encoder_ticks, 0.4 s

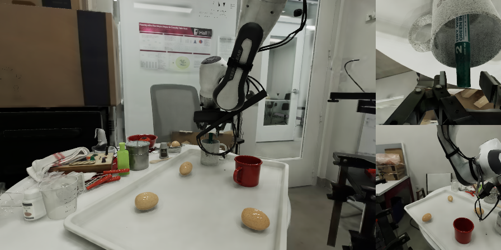R joints -1 54 -27 -101 -18 167 75, 630 -344 121, 14 -46 -88, 96 28 0, 48. Camera 349 492 326, 42 -89 -18, -90 -43 1
2036,2661,1737,898,1848,3952,2904,48

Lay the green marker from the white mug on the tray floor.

2027,2657,1746,898,1849,3949,2899,48
